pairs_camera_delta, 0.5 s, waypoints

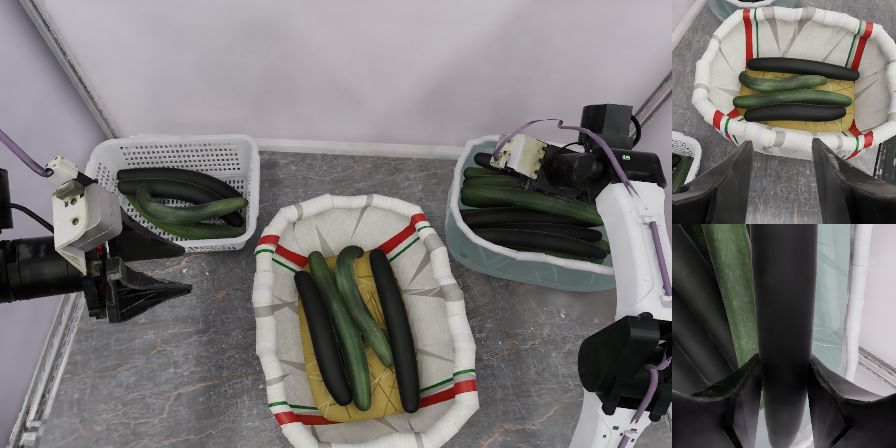R 395 -87 860, -12 -11 99, 29 -96 -7, 31. L -176 48 515, 90 -10 43, 32 82 -48, 44. Camera 888, 1 -49 -87

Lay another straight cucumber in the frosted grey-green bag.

R: position x=+23 y=-19 z=+78 rotation rx=+7.4 ry=-2.5 rz=-11.3 grip=-16 | L: position x=+0 y=+0 z=+0 rotation rx=-0.1 ry=+0.0 rz=+0.0
